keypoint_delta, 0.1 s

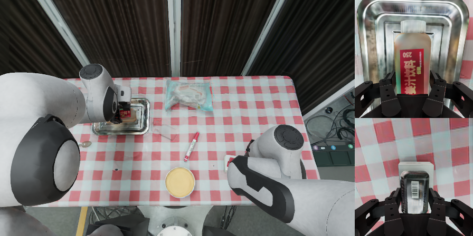R 261 803 146, 0 100 0, -17 0 -99, 44. L -267 846 371, 0 100 0, 4 0 -100, 53. Camera 884, -1 92 38, 100 1 0

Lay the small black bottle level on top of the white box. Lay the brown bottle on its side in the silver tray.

R500499497493500459507500537 L498503499499500538502500458
